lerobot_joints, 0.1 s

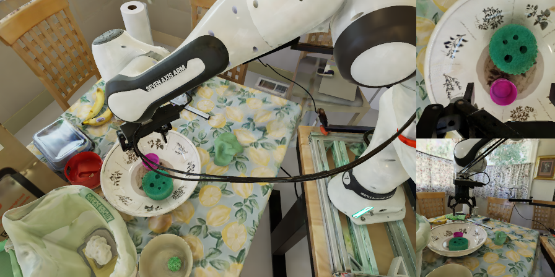R joints 2 27 -10 -100 14 120 37, 624 -49 176, -11 14 -98, 79 61 -1, 88. Camera 423 351 812, 4 -58 -82, -100 -8 0
{"j1.pos": 1.8, "j2.pos": 27.5, "j3.pos": -10.0, "j4.pos": -100.3, "j5.pos": 13.7, "j6.pos": 120.0, "j7.pos": 37.0, "grip.pos": 100}

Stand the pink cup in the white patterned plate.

{"done": true}
